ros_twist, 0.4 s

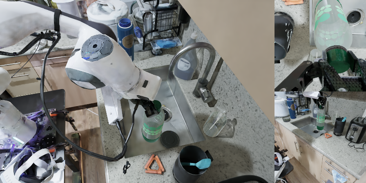R 619 -229 272, 44 3 -90, -4 100 2, 41. Camera 472 -564 822, 16 60 -79, 97 -25 0

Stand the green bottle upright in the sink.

twist: {linear: {x: 0.023, y: 0.083, z: -0.213}, angular: {x: -0.01, y: 0.00, z: 0.00}}
gripper: {position: 0.001}
